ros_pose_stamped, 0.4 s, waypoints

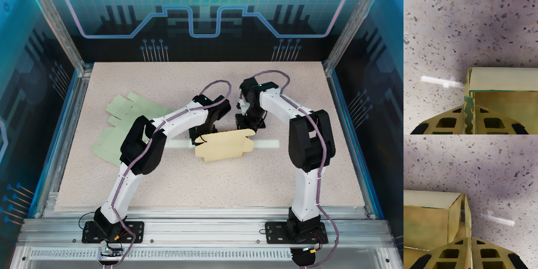R 357 -149 52, -4 18 -98, 16 -97 -19, 1. L 326 10 32, 5 7 -100, 16 -98 -6, 6. Camera -167 7 946, 50 0 -86, 0 -100 0
right_pose: {position: {x: 0.3565, y: -0.1492, z: 0.0515}, orientation: {x: -0.992, y: -0.083, z: 0.014, w: 0.092}}
right_gripper: {position: 0.0011}
left_pose: {position: {x: 0.3258, y: 0.0104, z: 0.0320}, orientation: {x: -0.996, y: -0.081, z: -0.026, w: 0.034}}
left_gripper: {position: 0.0061}

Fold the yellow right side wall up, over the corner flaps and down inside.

right_pose: {position: {x: 0.3558, y: -0.1354, z: 0.0539}, orientation: {x: -0.992, y: -0.080, z: 0.014, w: 0.100}}
right_gripper: {position: 0.0000}
left_pose: {position: {x: 0.3277, y: 0.0084, z: 0.0320}, orientation: {x: -0.996, y: -0.080, z: -0.028, w: 0.029}}
left_gripper: {position: 0.0006}
